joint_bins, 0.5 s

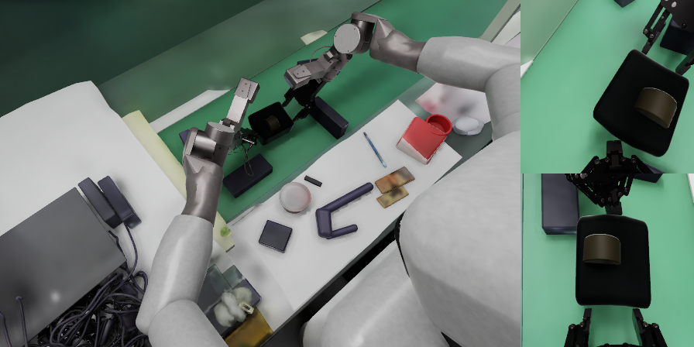R joints 75 55 -93 -65 29 -2 59, 525 -282 89, 19 49 -85, 98 -9 16, 49. L joints -55 4 64 -62 -31 45 -23, 544 -141 81, 31 -61 -73, -90 -44 -1, 0. Camera 112 167 841, 36 -29 -89, -63 -78 0

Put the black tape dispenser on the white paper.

128 151 128 101 127 133 124 180 139 129 125 104 126 142 144 0
